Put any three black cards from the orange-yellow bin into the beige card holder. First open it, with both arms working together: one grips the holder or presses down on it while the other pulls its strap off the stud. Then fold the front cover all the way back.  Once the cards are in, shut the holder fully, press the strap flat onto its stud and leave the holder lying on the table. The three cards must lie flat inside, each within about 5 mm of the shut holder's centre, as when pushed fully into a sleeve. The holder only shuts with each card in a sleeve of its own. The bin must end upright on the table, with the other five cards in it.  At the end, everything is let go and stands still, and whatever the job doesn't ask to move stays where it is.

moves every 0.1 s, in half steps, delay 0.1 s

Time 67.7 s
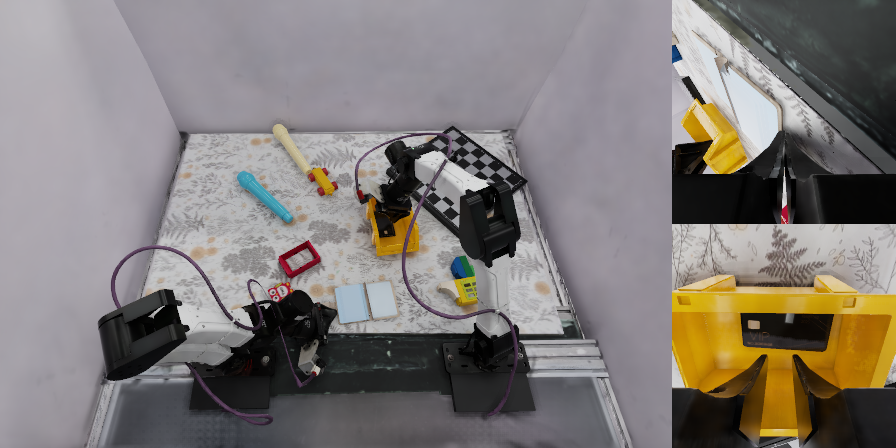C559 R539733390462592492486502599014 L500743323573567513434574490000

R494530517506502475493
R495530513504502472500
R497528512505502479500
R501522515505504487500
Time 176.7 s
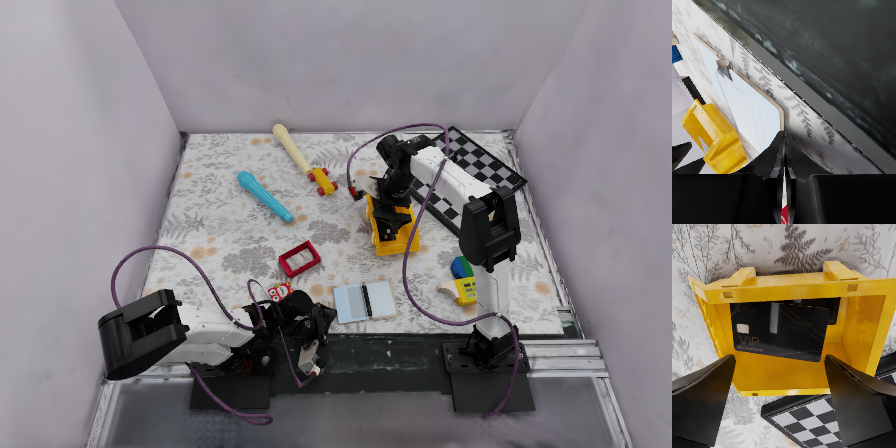C559 R539721385472596495494503600079 L500743323573567513434574491000

R516486401498490500500
R512508404497490497500
R500500500500500500500
R500500500500500500500
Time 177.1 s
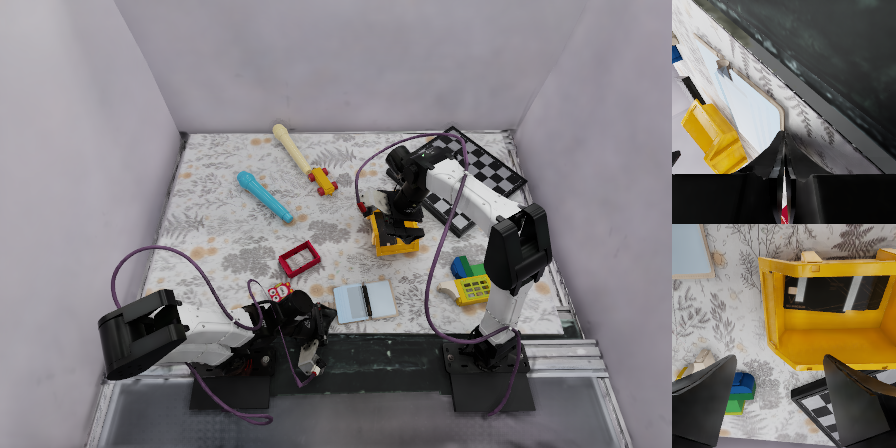C559 R543716369473596494489504599077 L500743323573567513434574491000

R496500519
R503516495
R506518491495500497500
R506516493495500497500
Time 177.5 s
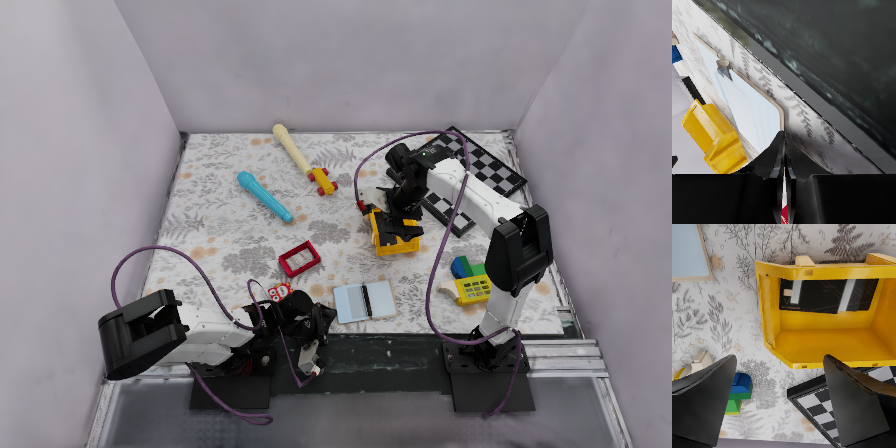C559 R542714371472596496489501599077 L500743323573567513434574491000

R506516493495500497500
R503514495
R503512497
R500508498
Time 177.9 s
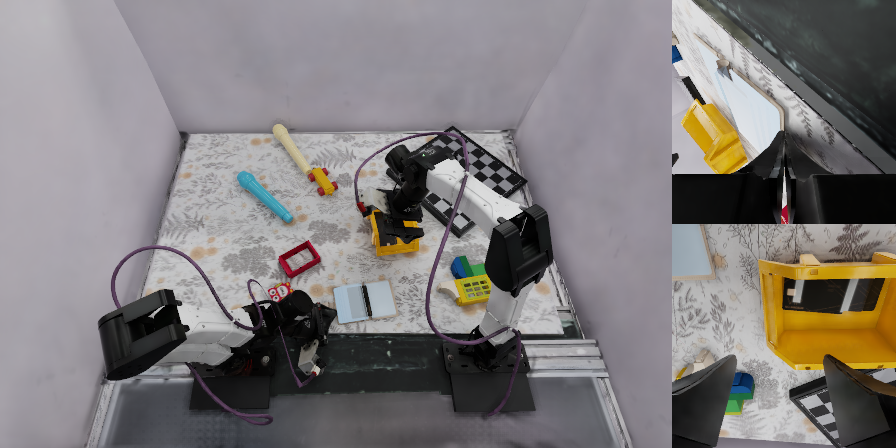C559 R542715370472596495489502599077 L500743323573567513434574491000

R500506500
R500504500
R500504502
R500504502
R493510529500498502462
R485516558499496504462
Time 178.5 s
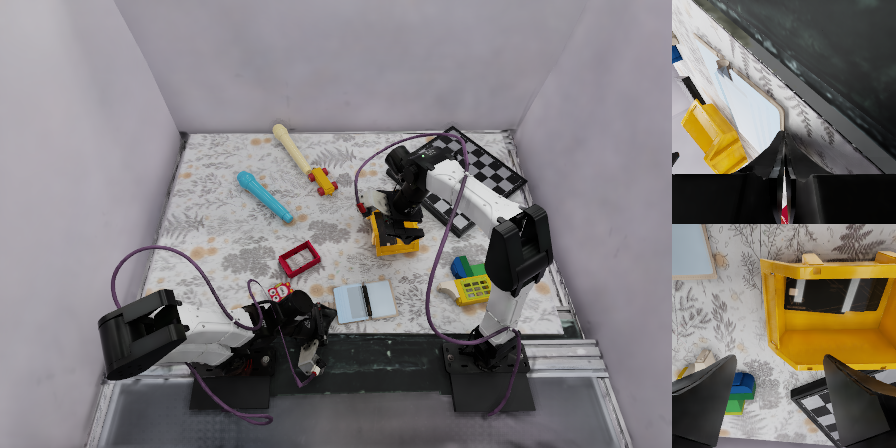C559 R543715370473596494489503599072 L500743323573567513434574491000

R482516572499494504473
R478522569503494507480
R478528550503494507482
R478542534505494507477
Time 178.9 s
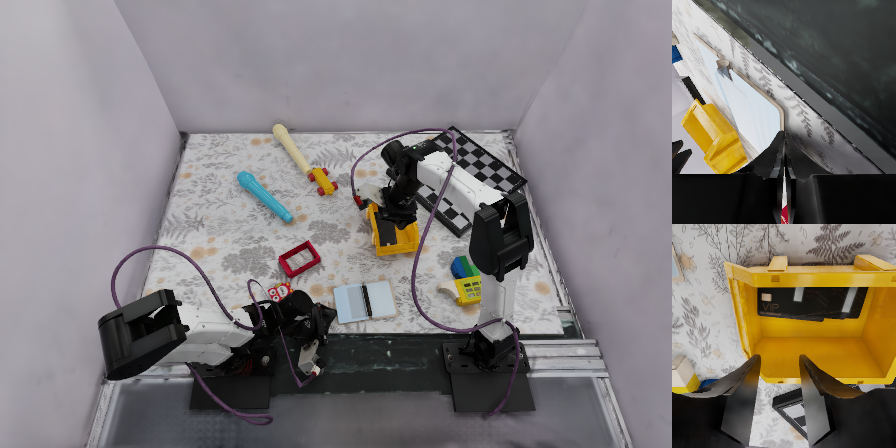C559 R541721379474596492488505599029 L500743323573567513434574491000

R477554530505496507488
R477558528506496508481
R481560520505498505488
R482554516505498505495
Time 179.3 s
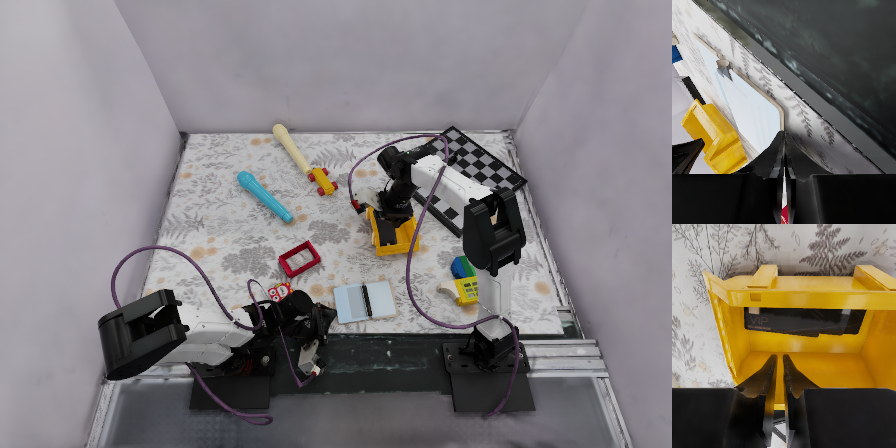C559 R540729381474596491487506599002 L500743323573567513434574491000

R482544514506498501500
R484536515506500499500
R487528513507500497500
R490526508505500497500
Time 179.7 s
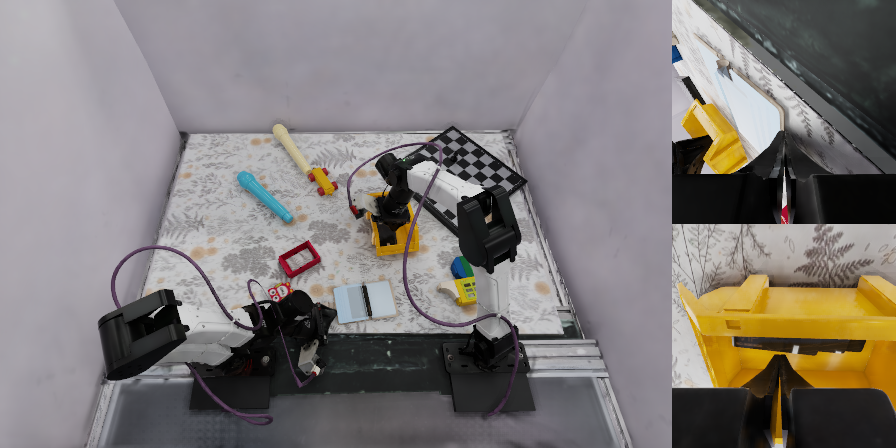C559 R540736382474596492487505599000 L500743323573567513434574491000

R491524504
R493518505
R493516505
R493514505
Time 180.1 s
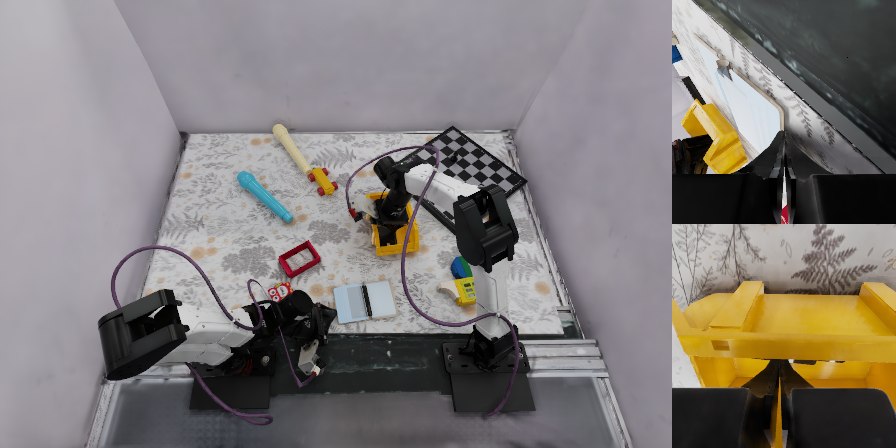C559 R539739383475597492486504599000 L500743323573567513434574491000

R493514503
R493514503
R494516501
R493516503
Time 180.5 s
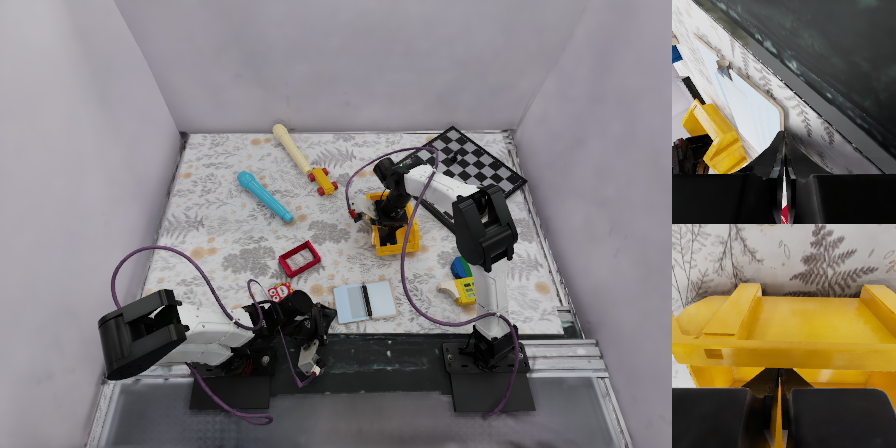C559 R539740383475597493486504599000 L500743323573567513434574491000

R494514501
R494514501
R494514501
R494514501
R494514501
R494512501
R494512501
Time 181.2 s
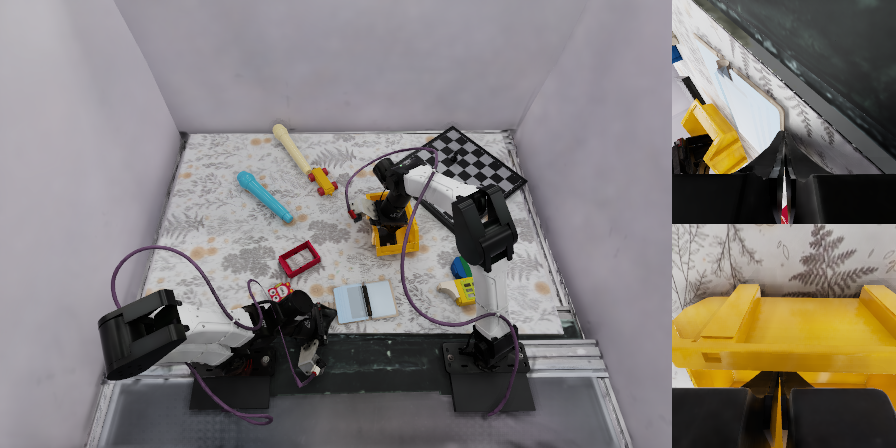C559 R539740383476597493487504599000 L500743323573567513434574491000

R494512501
R494512501
R494512501
R494512501
R496512501
R494512501
R494512501
R494512501
R495510505
R496508509
R495508513
R494508519
R495508523
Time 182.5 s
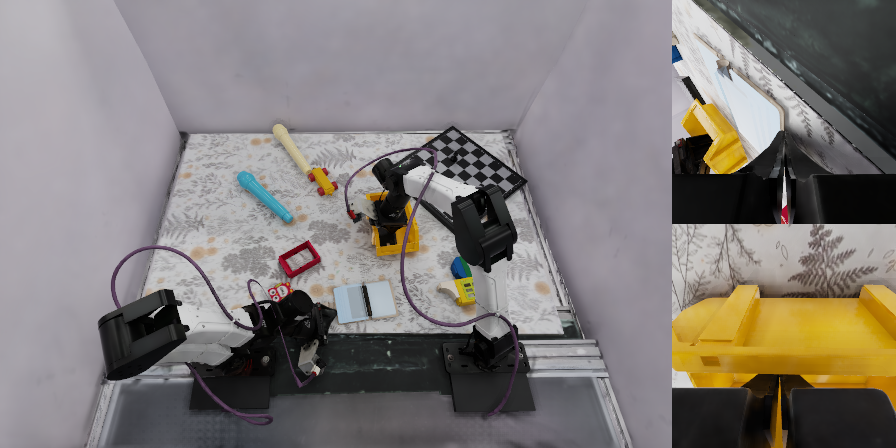C559 R539740383476597494487503599000 L500743323573567513434574491000

R495508523
R497508522
R499508524
R499508522
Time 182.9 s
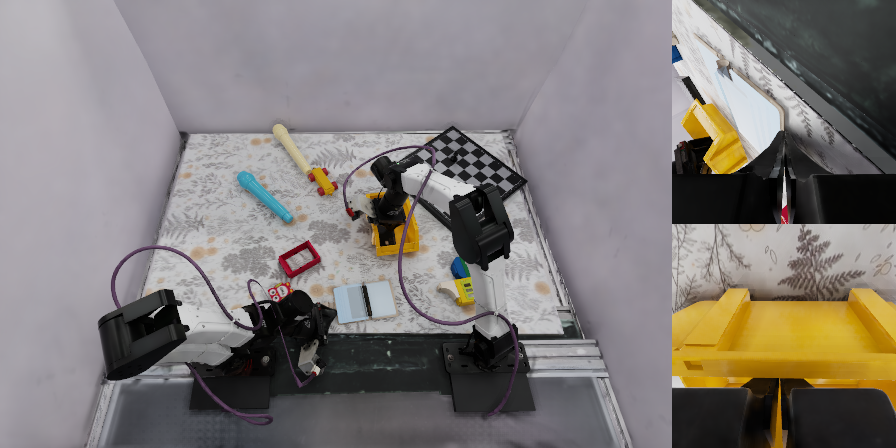C559 R538740385476597494487503599000 L500743323573567513434574491000

R500508518
R501510513
R501508513
R501508513
R501508513
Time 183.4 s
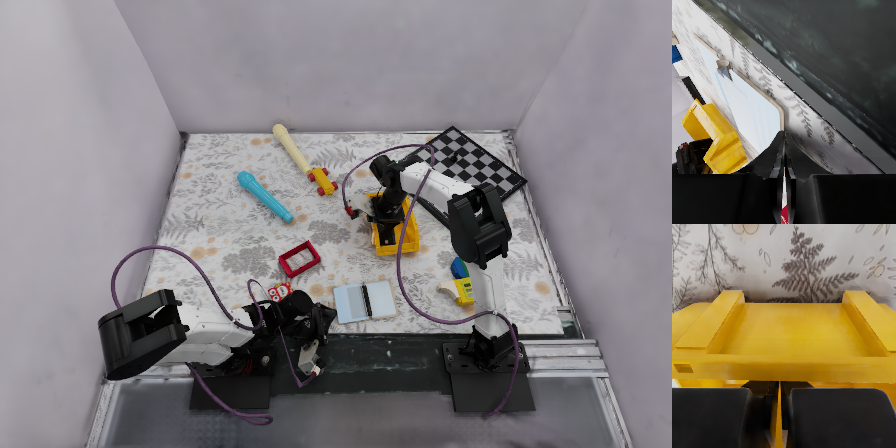C559 R538740386476597494487503599000 L500743323573567513434574491000

R500508510
R500508510
R500508510
R500508510
R500508510
R500508510
R500508510
R500508510
R500508510
R500508510
R499498512503496503500
R497490514505496505500
R496482516509496506500
R496472518511498507500
R496472518511498507500
R496474518511498507500
R499470514508498510523
R500464510507498514523
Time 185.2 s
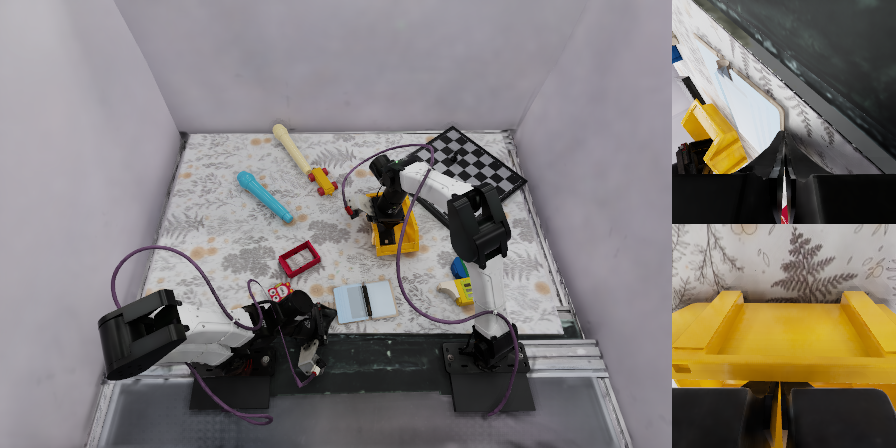C559 R538740386476597493487503599001 L500743323573567513434574491000

R503462507504498517540
R506458499502498519525
R507454495500498518540
R506452491500498518527
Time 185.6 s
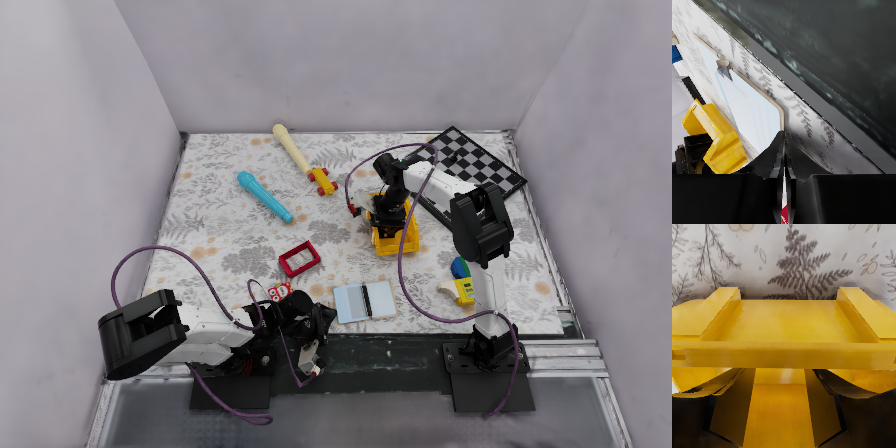C559 R538740387472596493487503599047 L500743323573567513434574491000

R505448489500498518540
R504444484497498520525
R503446488500498516516
R500448490501498515500
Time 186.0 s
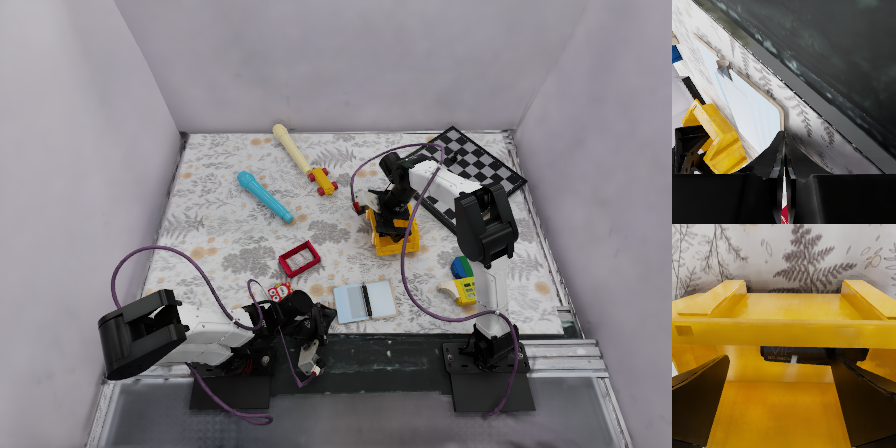C559 R540739386467594491487505599091 L500743323573567513434574491000

R498448491504498511500
R495448493504496511500
R497450493504498509500
R497450493504498509500
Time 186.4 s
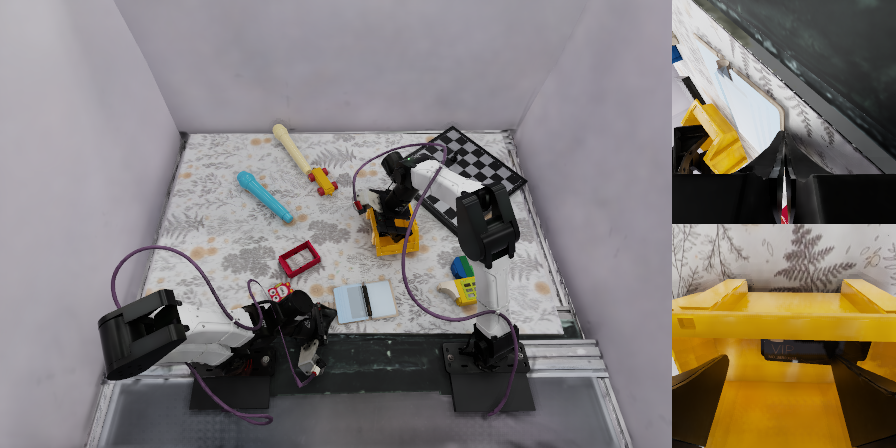C559 R540739386466593491486505599092 L500743323573567513434574491000

R499454496505498507500
R501466496503500505500
R501486496
hold
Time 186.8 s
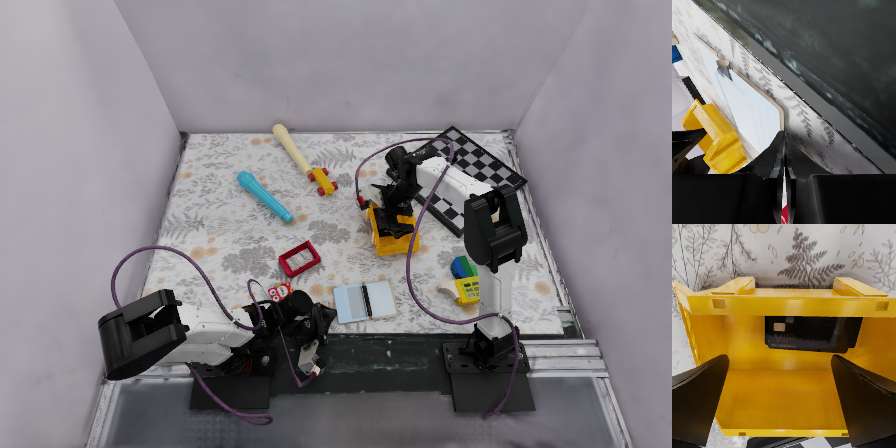C559 R539732385462592493486502599092 L500743323573567513434574491000

R500506500
R500506502
R500506502
R500506502
R500506502
R500506502
R500506502
R500506500
R500504500
R500508502498500498480
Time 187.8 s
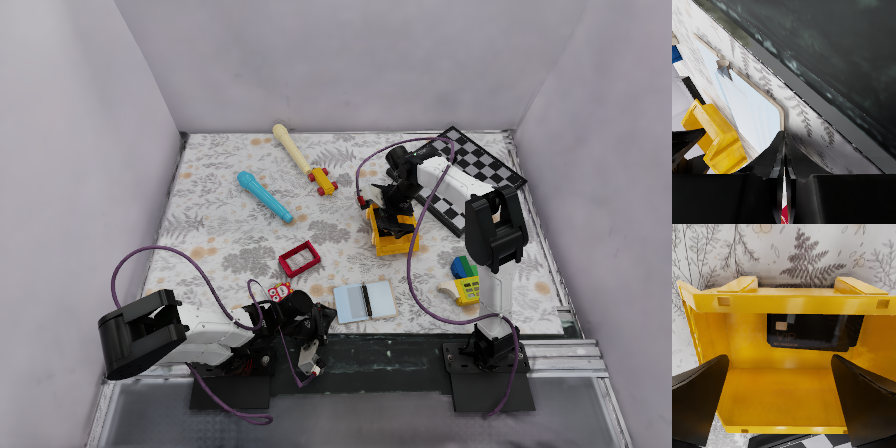C559 R539732385462592492486502599092 L500743323573567513434574491000

R499510506499500494480
R498512508500500492464
R497512514502500490477
R496506518505500489463
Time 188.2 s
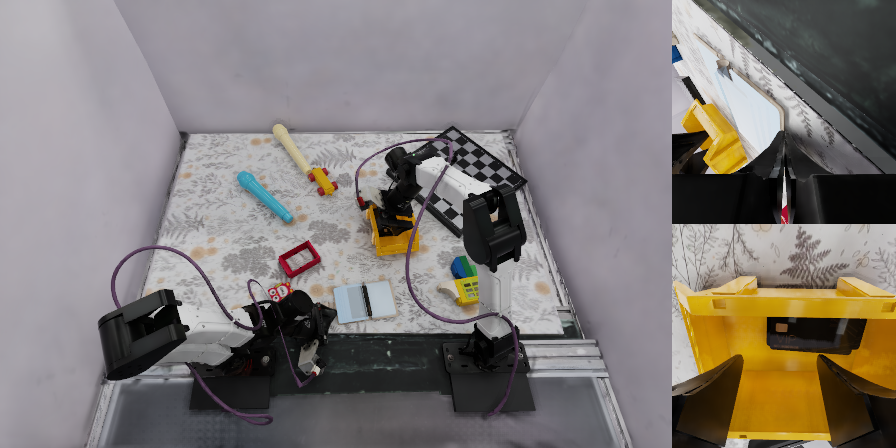C559 R540734385463592491486504599059 L500743323573567513434574491000

R496504518505500489478
R493506521505500489472
R493510523503502486486
R491512529503502486481
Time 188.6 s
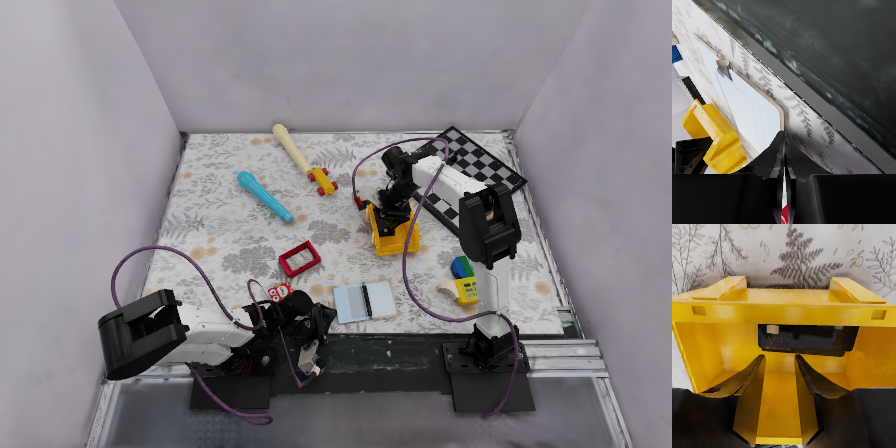C559 R539735388466594492485503599022 L500743323573567513434574491000

R491512531504502484490
R492514527503500486487
R495514521503500486500
R499512514503502488500
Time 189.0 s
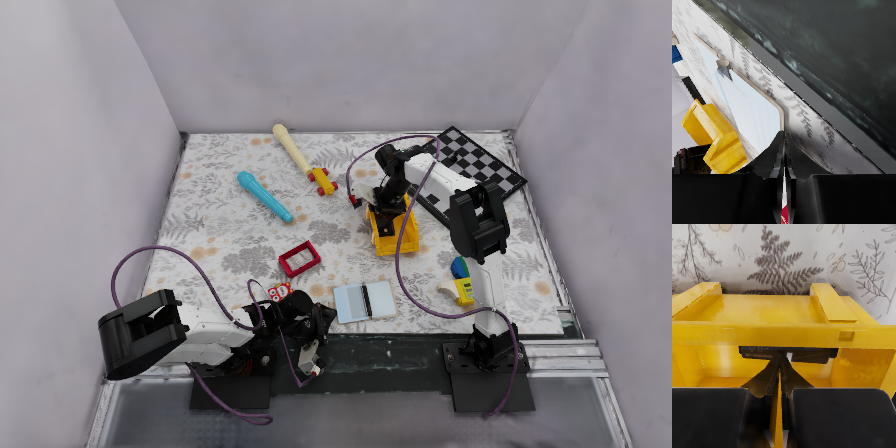C559 R538737392470595493486503599000 L500743323573567513434574491000

R500512510502502490500
R498512510504502493500
R496508509504500493500
R494506509505500495500
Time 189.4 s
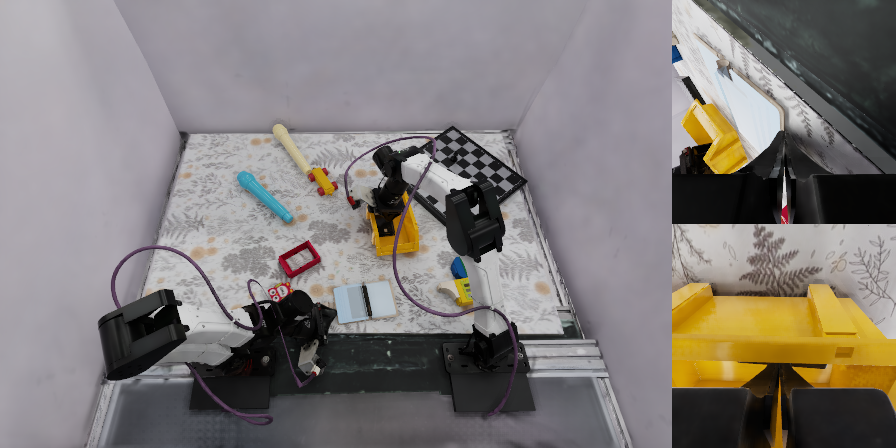C559 R538740392473596492486504599000 L500743323573567513434574491000

R494506509505500495500
R496508507
R497510505
R497512505
R497514505
R497514505
R497514505
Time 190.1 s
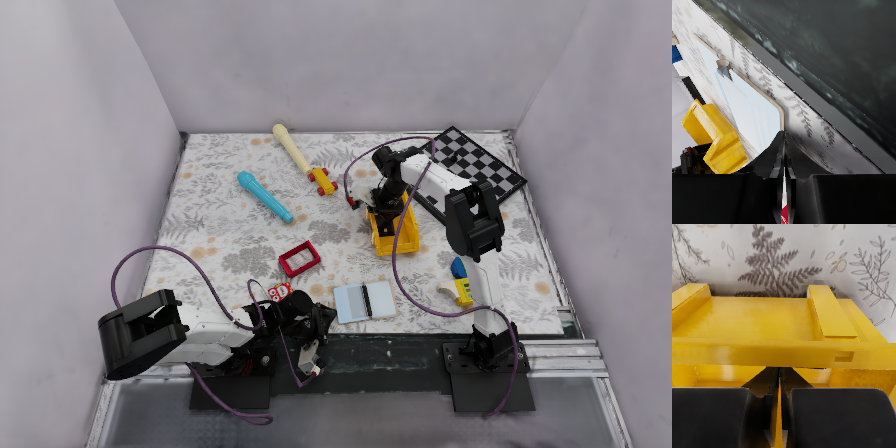C559 R538740393474596493486504599000 L500743323573567513434574491000

R497514503
R497514503
R497514503
R498514502
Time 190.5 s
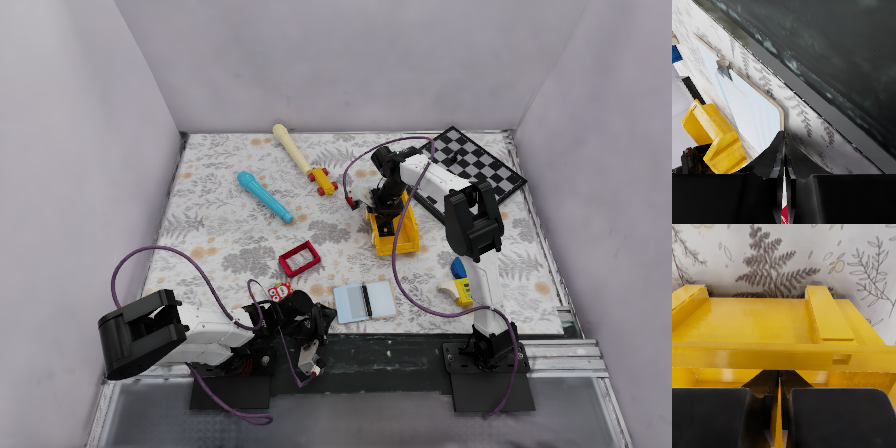C559 R538740393475597494486503599000 L500743323573567513434574491000

R500512502
R500512502
R500512500
R500510500
R500510500
R500510500
R500510500
R500510500
R500510500
R500510500
R500510500
R500510500
R501506496
R502502490
R501502486
R503502480
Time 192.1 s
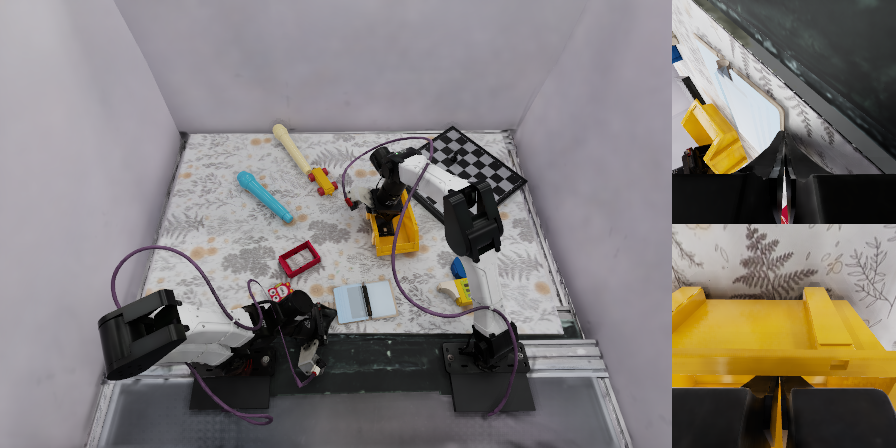C559 R537740393475597495486502599000 L500743323573567513434574491000

R504502474
R505502468
R505502462494500499500
R506502456490500498500
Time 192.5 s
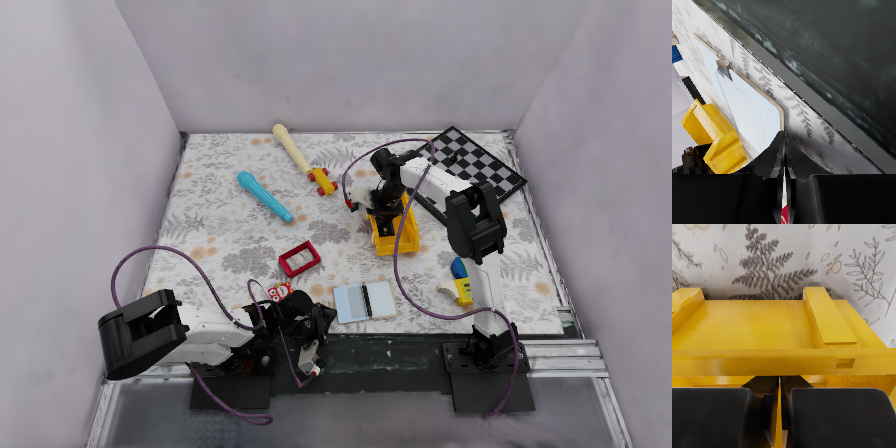C559 R537740393475597498486498599000 L500743323573567513434574491000

R505502458488500497500
R505502460488500499500
R505502462486500499500
R505502460486500499500
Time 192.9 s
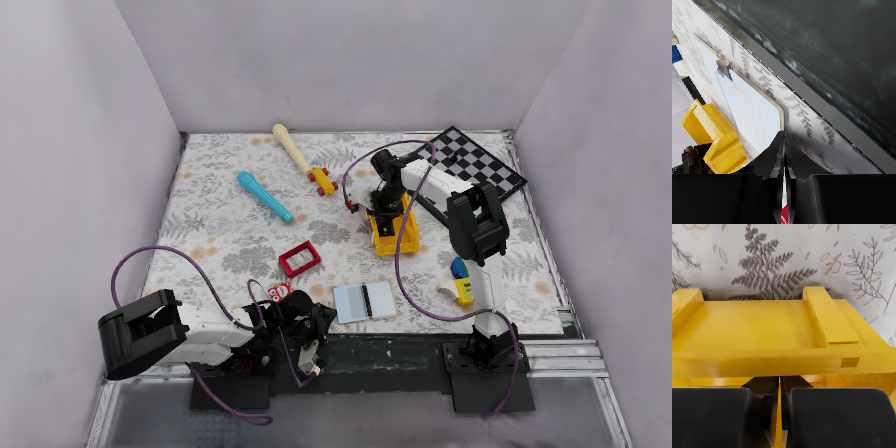C559 R537740393475597501486496599000 L500743323573567513434574491000

R505502460484500498500
R505502460484500498500
R505502460484500498500
R505502460484500498500
R505500460486500499500
R505502460486500499500
R505502460486500499500
R505502460484500498500
R505502460484500498500
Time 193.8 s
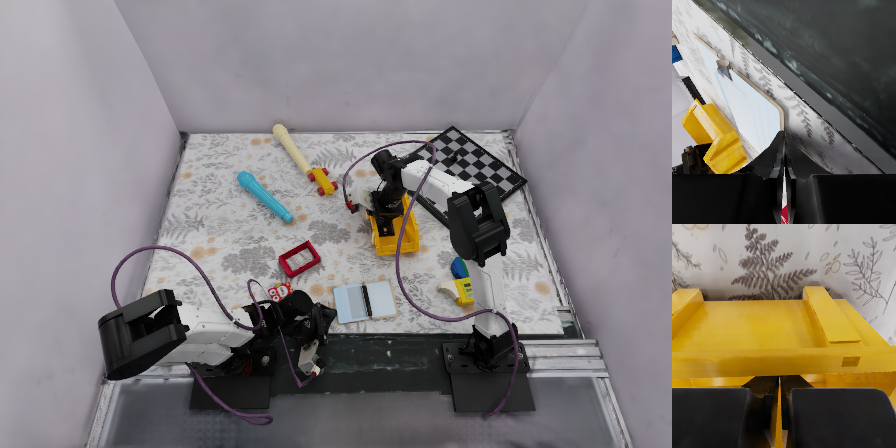C559 R537740393474597501486495599000 L500743323573567513434574491000

R505500460484500498500
R505498462484500498500
R505496462484500498500
R504496464484500498500
R504496464484500498500
R504496464484500498500
R504496464484500498500
R504496464484500498500
R504496464484500498500
R504496464484500498500
R504496464484500498500
R504496464484500498500
R504496464484500498500
R504496464484500498500
R504496464484500498500
R504496464484500498500
R504496464484500498500
R504494464484500498500
R504492464484500498500
R504492464484500498500
R504490464484500498500
R504490464484500498500
R504492464484500498500
R504492464484500498500
R504490464484500498500
R504492466486500499500
R504492472488500499500
R504492482492502500500
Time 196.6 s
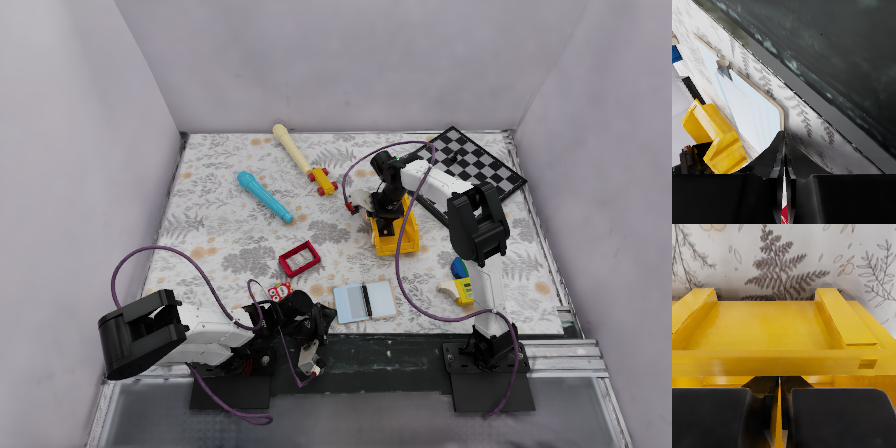C559 R538740390475597497486499599000 L500743323573567513434574491000

R502492490
R500492498
R501492506
R498492510
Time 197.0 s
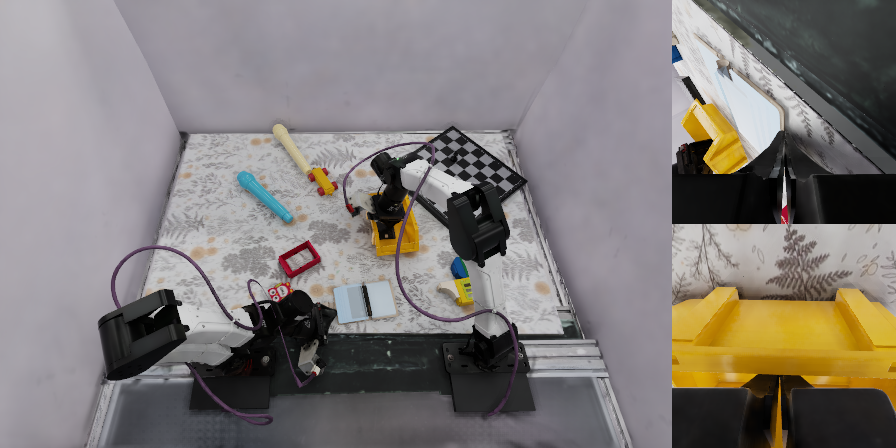C559 R538740387475597492486505599000 L500743323573567513434574491000

R497494512506500501500
R497494512506500501500
R497494512506500501500
R497494512506500501500
R497494512506500501500
R500494510
R500494508
R500494508
R500496508
R500498508
R501498506
R501498506
R501498504
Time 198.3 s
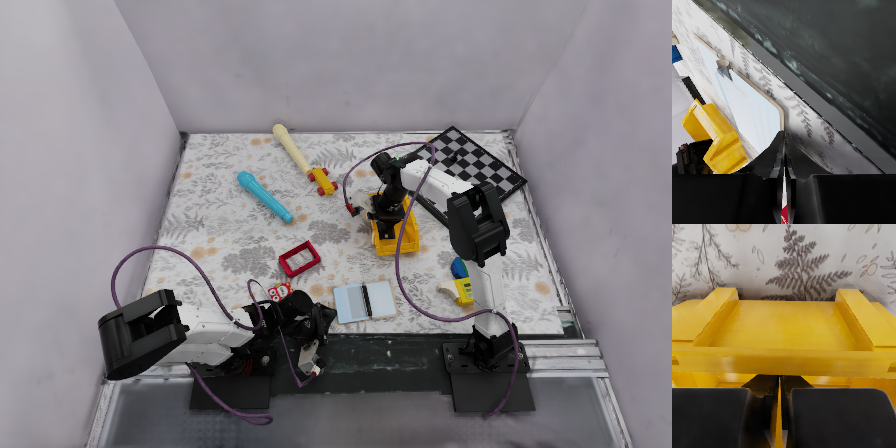C559 R538740387475597492487505599000 L500743323573567513434574491000

R504498501
R505498497500498498500
R506498491498498498500
R509500488497498495500
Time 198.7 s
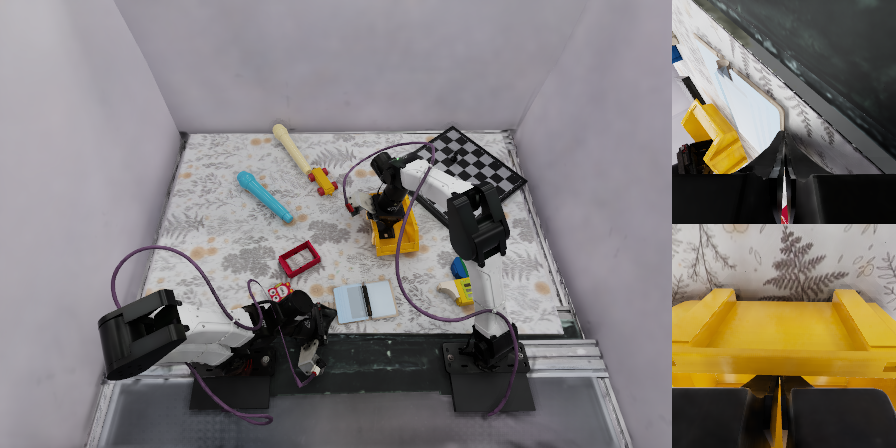C559 R538740388475597493487504599000 L500743323573567513434574491000

R509498488
R509498488
R509500488
R509500488
R509500488
R509500490
R506500491
R504500491
R504500491
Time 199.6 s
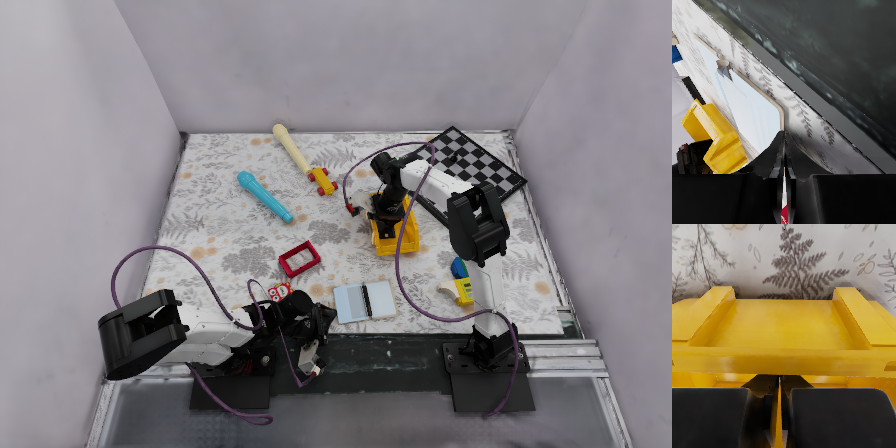C559 R538740388476597493487504599000 L500743323573567513434574491000

R502500492
R501498494
hold
hold
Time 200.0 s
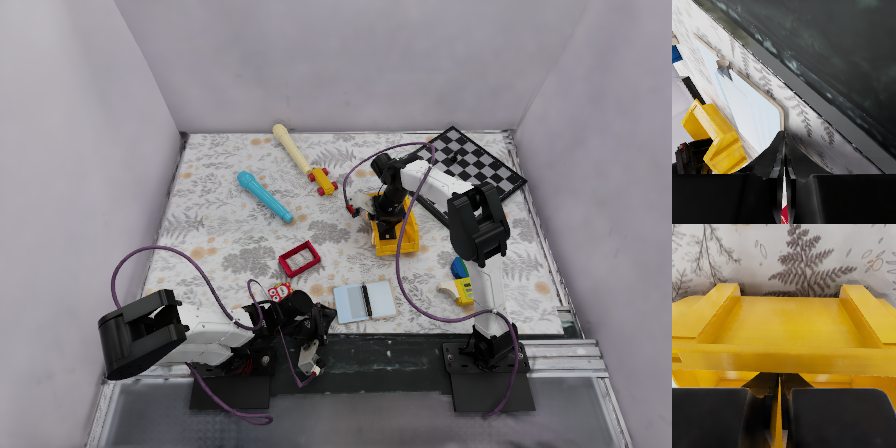C559 R539740387477597492486505599000 L500743323573567513434574491000

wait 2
R495490503502500502500
R495482505505500505500
R494472507507500506500
R491466510509500506500
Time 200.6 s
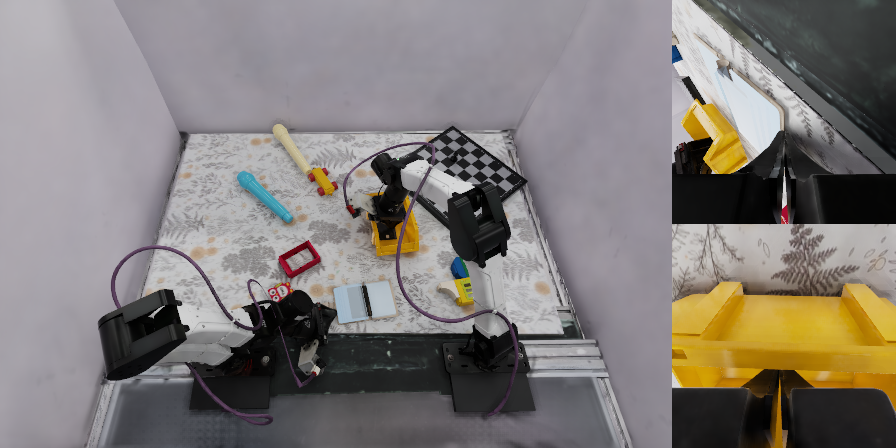C559 R539739386477597492486505599000 L500743323573567513434574491000

R493474511507500506500
R494486507505500505500
R494494507
R494496507
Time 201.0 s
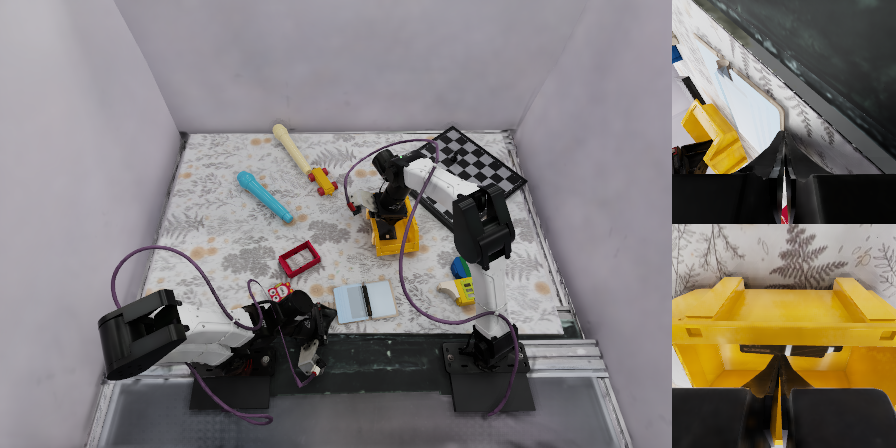C559 R539736387476597495486502599000 L500743323573567513434574491000

R494496507
R494496507
R495496505
R495496505
R497496503
R497496503
R497496503
R497498503
R499498504
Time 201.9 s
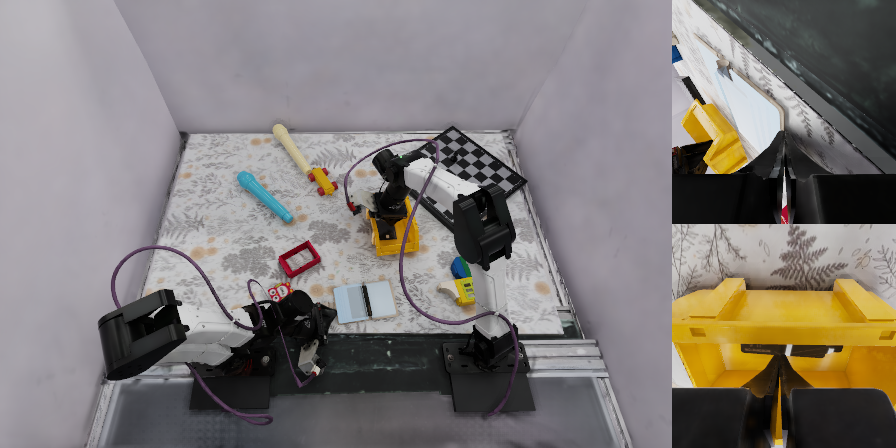C559 R539736387475597495486502599000 L500743323573567513434574491000

R499498504
R499498504
R499498504
R499498504
R499498504
R499498504
R501496504499502504523
R503494503498502508523
R503492503498500510540
R505490503497500512525
